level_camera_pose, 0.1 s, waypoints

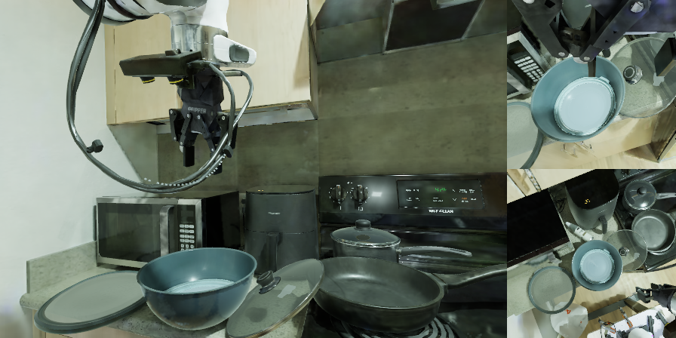R -92 -14 440, -7 95 30, 81 23 -53, 65. Camera 359, 0 -2 100, 100 3 0
R477496360493595530581523447065

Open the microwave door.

R462503380497598521585513450066
